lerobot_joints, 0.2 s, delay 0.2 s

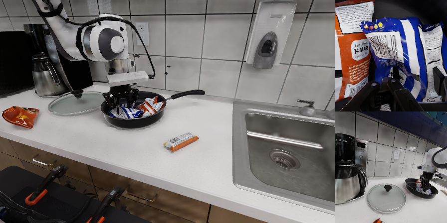R joints 0 16 5 -135 -2 151 -48, 507 53 41, -1 0 -100, -79 61 1, 44. Camera 9 -328 361, 83 31 -47, 35 -94 0
{"j1.pos": 0.3, "j2.pos": 16.5, "j3.pos": 5.3, "j4.pos": -135.3, "j5.pos": -2.0, "j6.pos": 151.2, "j7.pos": -47.5, "grip.pos": 50}

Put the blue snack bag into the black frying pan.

{"j1.pos": 0.3, "j2.pos": 16.3, "j3.pos": 5.1, "j4.pos": -136.1, "j5.pos": -2.4, "j6.pos": 152.1, "j7.pos": -47.6, "grip.pos": 89}
